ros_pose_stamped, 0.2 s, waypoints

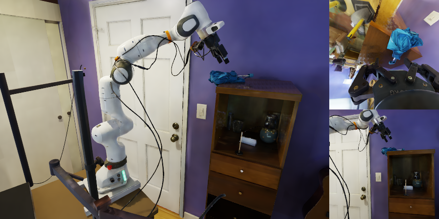R 518 -346 115, 44 -35 -83, 58 82 -4, 86. Camera -383 -922 184, 61 73 -31, 77 -64 0
pose: {position: {x: 0.5177, y: -0.3461, z: 0.1151}, orientation: {x: 0.284, y: 0.913, z: -0.105, w: 0.272}}
gripper: {position: 0.0864}

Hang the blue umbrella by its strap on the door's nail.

pose: {position: {x: 0.5553, y: -0.3450, z: 0.1134}, orientation: {x: 0.312, y: 0.905, z: -0.087, w: 0.276}}
gripper: {position: 0.0862}
